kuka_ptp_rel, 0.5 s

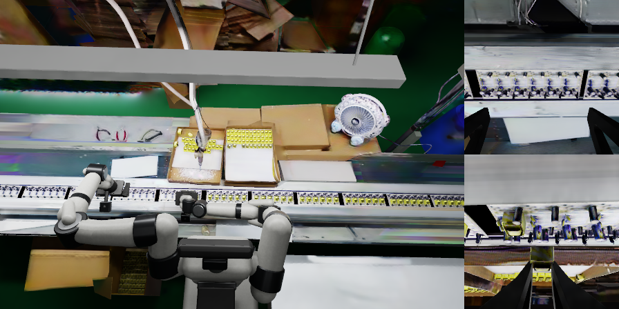R joints -27 5 -83 -94 -99 1 -84, 352 167 24, 57 -2 -82, 3 100 0, 17. L joints -43 84 -54 -92 -103 -61 8, 308 479 119, 0 1 -100, -1 100 1, 89. Camera -111 -29 1288, 48 -1 -88, 2 -100 2

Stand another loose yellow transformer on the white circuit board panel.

R: PTP_REL {A1 1.07, A2 -0.37, A3 -0.25, A4 2.30, A5 -0.95, A6 0.40, A7 1.66}
R: GRIP(2.9)
